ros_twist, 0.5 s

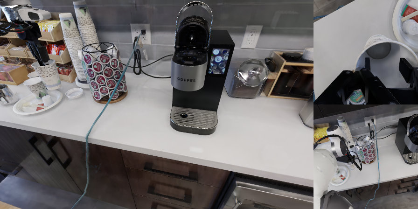R 513 17 234, -3 -1 -100, 42 91 -2, 51. Camera 56 -606 483, 76 23 -60, 27 -96 -3

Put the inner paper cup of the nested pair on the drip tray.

twist: {linear: {x: -0.024, y: -0.105, z: 0.000}, angular: {x: 0.01, y: 0.00, z: -0.32}}
gripper: {position: 0.050}
